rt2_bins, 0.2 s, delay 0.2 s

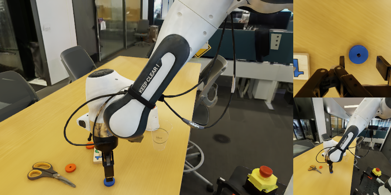R 498 183 45, -2 -1 -100, -82 57 1, 55. Camera 90 485 555, 58 -69 -43, -75 -66 3

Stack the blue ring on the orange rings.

0 128 128 128 128 128 128 93
